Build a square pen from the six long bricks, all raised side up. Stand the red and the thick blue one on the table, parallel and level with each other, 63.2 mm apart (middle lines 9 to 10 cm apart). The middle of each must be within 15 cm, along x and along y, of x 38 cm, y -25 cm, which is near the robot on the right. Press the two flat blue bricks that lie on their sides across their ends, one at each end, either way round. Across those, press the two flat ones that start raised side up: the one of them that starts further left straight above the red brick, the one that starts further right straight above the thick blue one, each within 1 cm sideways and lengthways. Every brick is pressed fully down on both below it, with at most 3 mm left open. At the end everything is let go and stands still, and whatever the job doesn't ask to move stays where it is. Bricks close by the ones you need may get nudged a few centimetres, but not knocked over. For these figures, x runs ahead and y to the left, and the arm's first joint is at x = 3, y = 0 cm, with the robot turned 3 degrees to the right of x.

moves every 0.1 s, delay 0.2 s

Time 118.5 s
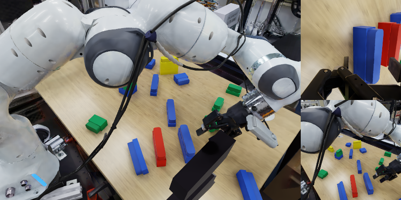C542 R544636353435576493424435495067e480544345

R520506467499497489500
R526508467499497489500
R531507466498497489500
R525506476499496491500
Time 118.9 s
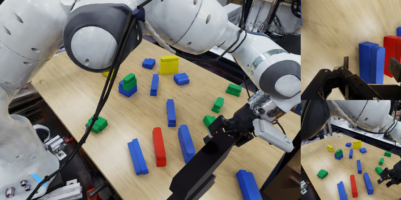C542 R549635344443582491418443497067e477536343

R529505476499496491500
R534505475498496491500
R541506470497496489500
R534507477499497491500
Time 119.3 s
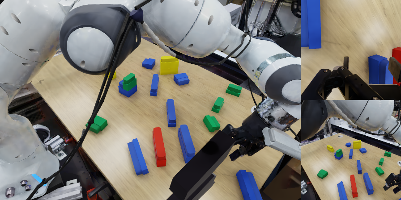C542 R556635335450586488414450499067e478537340

R536509476498497491500
R537509475498497491500
R540509473497496491500
R537509476498496492500
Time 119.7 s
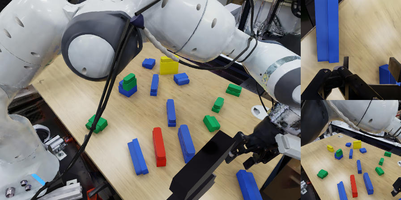C542 R563635328456589485410456501067e479539339

R533510479498496493500
R530511482498496493500
R527511485499496494500
R524510488499496494500
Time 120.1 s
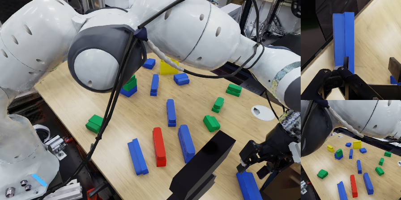C542 R571636321462591482408461503067e481544337

R521509490499496495500
R519508490499496495500
R518508492500496496500
R515510493500496496500
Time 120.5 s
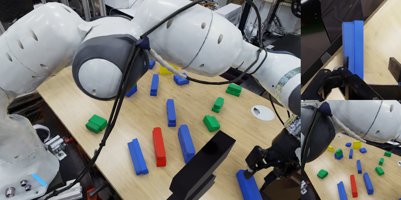C542 R574637318464591481407464504067e482547336

R512513494500496497500
R510512496500496497500
R510510497500496497500
R510507498500496497500
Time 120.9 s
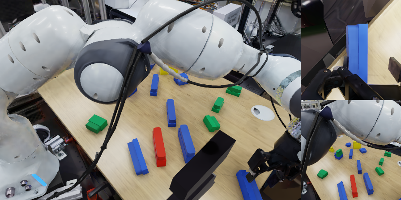C542 R575639317465592481406465504067e483548336

R509506498500496497500
R509505498500496498500
R508505498500496498500
R506505498500496498500
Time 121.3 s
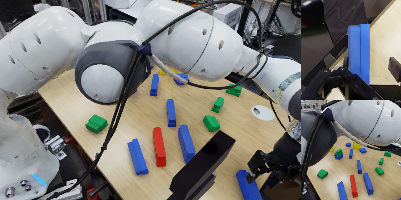C542 R576640316466592480406466503067e483549336

R505504499
R502502499
hold
hold
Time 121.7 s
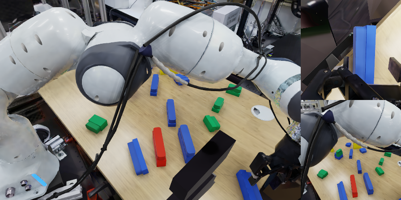C542 R578641316468593479405468501067e483549336

hold
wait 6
R497503500
R496506500
R494511500
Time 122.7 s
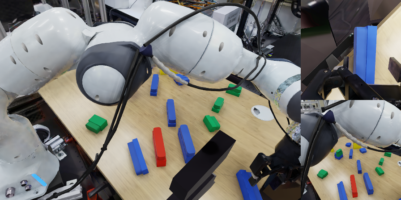C542 R578641316468593479405468500067e483549336

R493513500
R492513501
R493509501
R494506502
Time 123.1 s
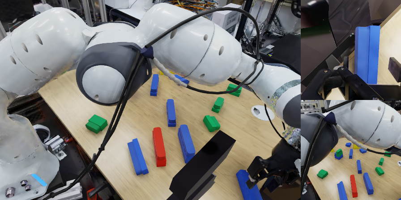C542 R577645315469593479405468499067e483549336

R494504502
R494504502
R494503501
R495502501
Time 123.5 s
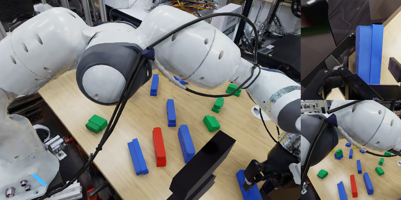C542 R576649315468593479405468499067e483549336

R496501501
R497499501500502500484
R497497502500502500484
R498496502500502500486
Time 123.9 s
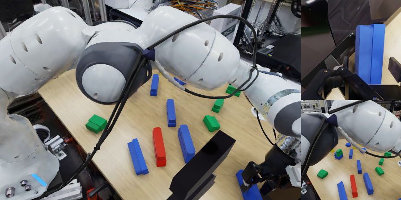C542 R575651315468592479406467499065e483549336

R498496502
R498496502
R498497502
R498498502
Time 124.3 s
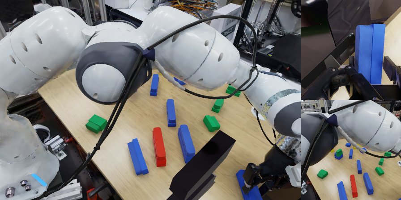C542 R575651315468592479405467499051e483549336

R498499502
R498500502
R498500502
hold
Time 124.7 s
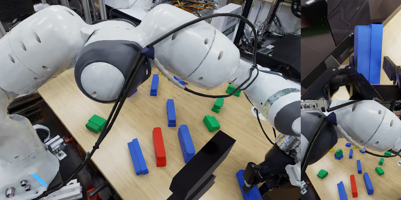C542 R575650315468592479405468500051e483548336

R500500501500500500460
R500500501500500500460
R500500500500500500460
R500500500500500500462
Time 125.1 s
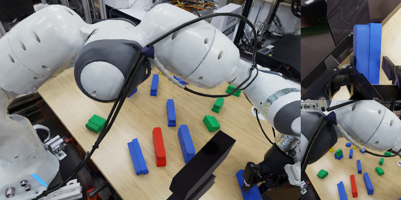C542 R574650316468592479405467500038e482548336

R500500500500500500462
R500500500500500500463
hold
hold
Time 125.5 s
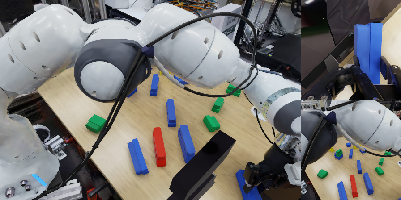C542 R574650316468592479405467500037e482548336

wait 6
R501494499
R501489499
R501483500500503498490
R500479501500506495490
R497483504500511491490
R495489506500515486490
R492495508499518484490
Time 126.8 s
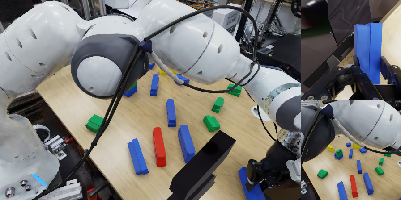C542 R575645316471594480404472505037e481543336

R489498510499520483490
R487498510498521482490
R487497509497522482490
R487496507495522482490
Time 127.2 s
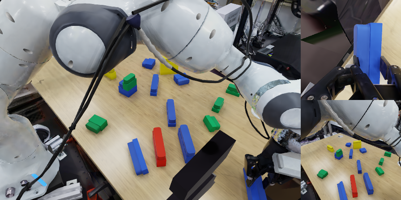C542 R576645318482597481403486521037e476534337

R488495506494522482490
R490495505493521482490
R491494504492521483490
R492494503490521483490
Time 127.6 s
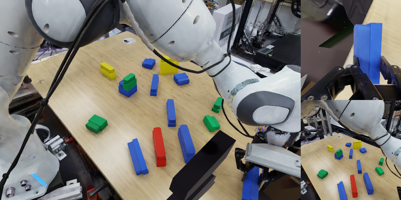C542 R573645321495598479409505542037e470525342

R494493502489521483490
R495493502488520484490
R497493502487520484490
R499492501486520485490
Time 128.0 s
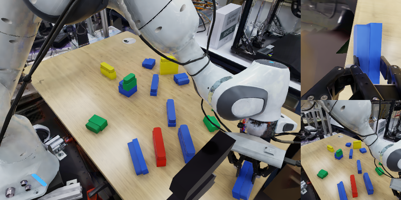C542 R570644324506595468425525561037e465520350

R500492501486520485490
R503492501485520486490
R505493500484520486490
R506495500482520488490
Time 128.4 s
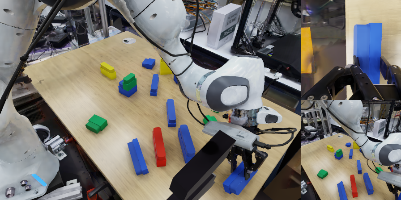C542 R567643326509589455443542571037e462520359

R505495499481520489490
R507493500479520491490
R511491501478520491490
R514489502477520492490
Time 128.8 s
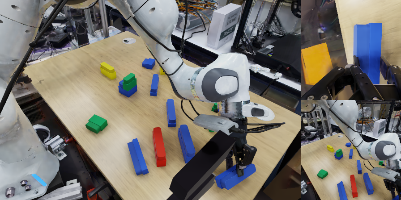C542 R563644328507582443461555574037e461523367

R516489502477519492490
R516490504477519493490
R516492505477518494490
R516497506482514496490
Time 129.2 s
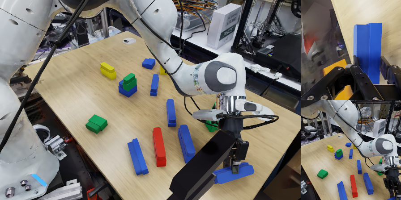C542 R561642328498570428480570569037e462531375

R517503507486510497490
R517507506491505498490
R516509505494503498490
R515510505496502499490
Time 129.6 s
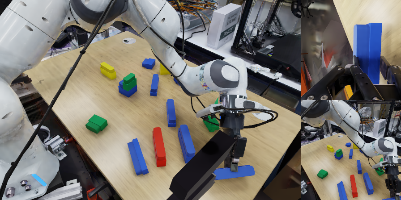C542 R561643328489558419492580559037e465541380

R513509505
R513506505
R512506505
R512505505
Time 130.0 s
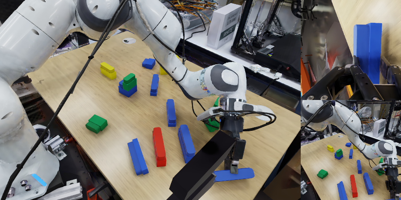C542 R562646328488556418493582556037e466546381

R511505506
R511505506
R511505506
R511505506
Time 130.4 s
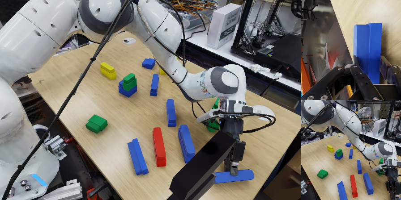C542 R562648328488555417493583556037e467548381

R511505507
R511505507
R511504507
R511503507
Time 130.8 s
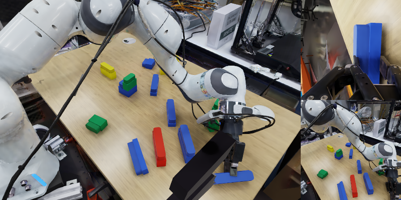C542 R562649328488555417493583556037e467549381

R511502507
R510502507
R510502507
R510502507
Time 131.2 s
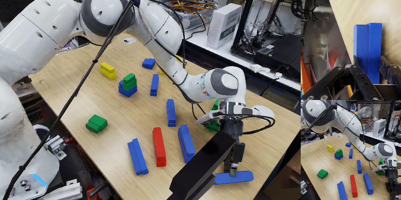C542 R562649328488555417494583555037e468549381

R509502507
R508501506
R505501505
R503501504
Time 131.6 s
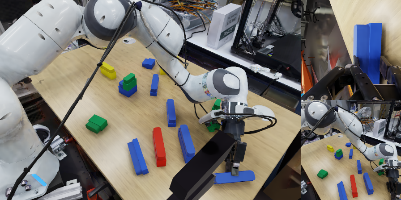C542 R564649329487554417495584555037e469552381

R501501503
R501501502
hold
hold
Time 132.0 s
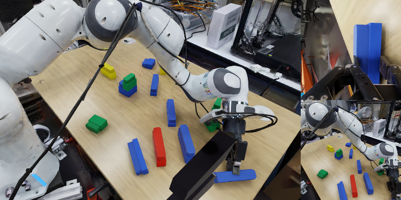C542 R565649329487554417495583555037e469552381

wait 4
R500501500501499500514
R500501500501499500510
R500501500501499500510
hold
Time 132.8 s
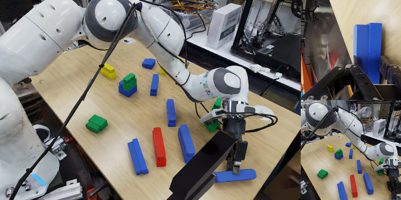C542 R565649330488554417494583555039e469552381

R498501501
R498501501
R498501501
R498501501
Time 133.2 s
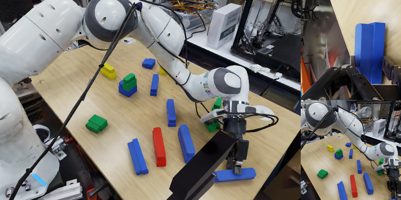C542 R565649329488555417493583556047e469552381

R498501501
R498501501
R498501501
R498500501
R498499502
R498496504
R498494507
R499491512
R499488516
R499485515504500499500
R497482512508500499500
R496481504515499499514
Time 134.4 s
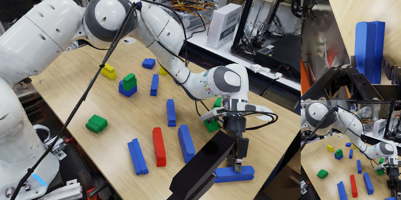C542 R566649333489556418492582557047e469551381

R494481497520499499514
R489482491524499499512
R486483488526499500500
R483484490527499500500
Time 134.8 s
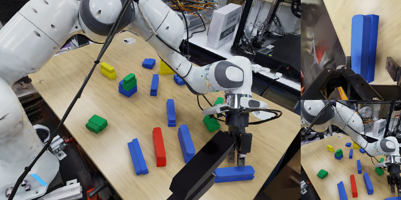C542 R569647335493569428491571570061e468544377

R481486492527499500500
R480487494527499500500
R480488495527499499500
R481488494527499499500
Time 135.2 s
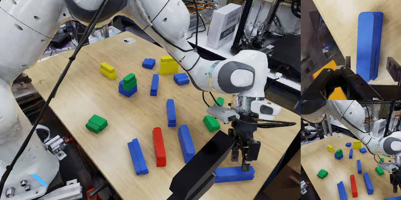C542 R570645333496586450490550586061e467531367

R481489494527499499500
R481489494526499499500
R481490494526499499500
R481494495523500500500
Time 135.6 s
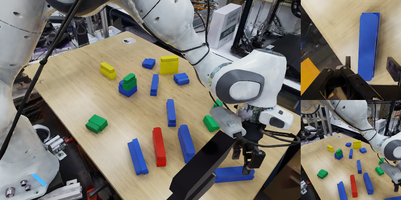C542 R569643332499596472490527596061e465523357

R482498496520500500500
R483503497513500501500
R484507499507500501500
R485508501
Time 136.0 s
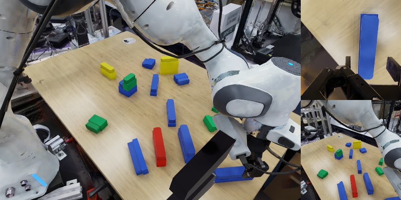C542 R568641330501600496490504599061e464518347

R485506502
R486504501
R486503498
R486502497
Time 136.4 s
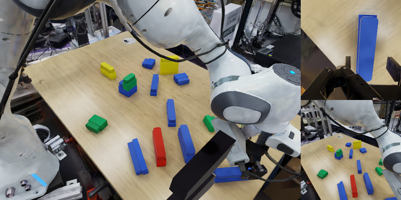C542 R568642331502600501489500599061e464518345

R486502496
R488501497
R491499497
R495498498
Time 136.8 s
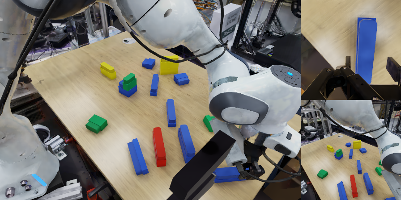C542 R566643331501600501489499599061e464518345

R498497498
R499498499
hold
hold
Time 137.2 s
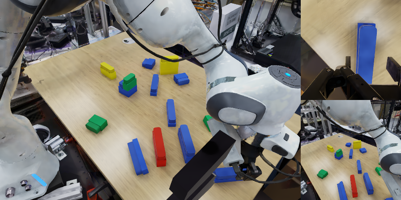C542 R564643330500600501490499600061e463516345

hold
hold
hold
R501501499
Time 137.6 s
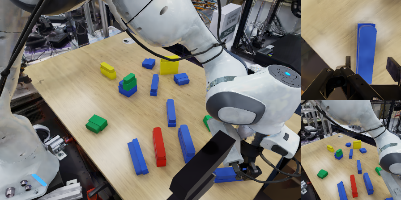C542 R564643330500600501490499599061e463516345

R501502498
R501502498
R501502499
R501502499
R501502499
R502506499
R503510499
R504516499
R506519499
